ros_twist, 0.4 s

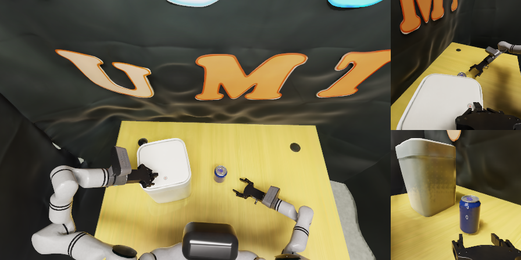R 359 -179 70, 50 78 -38, 84 -54 0, 64. L 303 191 372, 29 -66 -69, -91 -41 1, 0. Camera 33 15 1216, 49 3 -87, 4 -100 -1

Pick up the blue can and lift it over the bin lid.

right_twist: {linear: {x: 0.018, y: 0.033, z: -0.010}, angular: {x: 0.05, y: -0.03, z: 0.05}}
right_gripper: {position: 0.064}
left_twist: {linear: {x: 0.000, y: 0.000, z: 0.000}, angular: {x: 0.01, y: 0.00, z: 0.00}}
left_gripper: {position: 0.000}
